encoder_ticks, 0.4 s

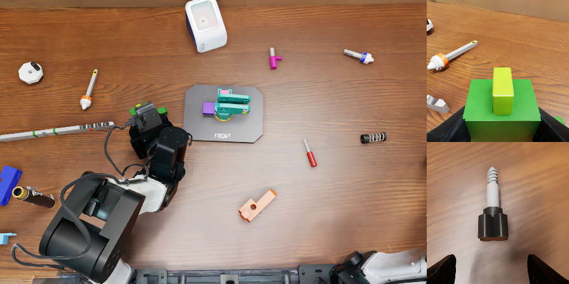R joints -51 100 55 -12 -15 -21, 297 -545 62, 54 -26 -80, -44 -90 0, 56. L joints -25 102 29 43 -48 -22, 383 206 79, 84 43 -34, 45 -89 -4, 46. Camera 49 44 896, 31 -1 -95, -2 -100 0
1464,3189,2671,1916,1879,1812,56,1768,3208,2374,2537,1498,1801,46

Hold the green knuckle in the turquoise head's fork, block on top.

1464,3189,2671,1916,1879,1812,58,1759,3266,2337,2662,1442,1791,0
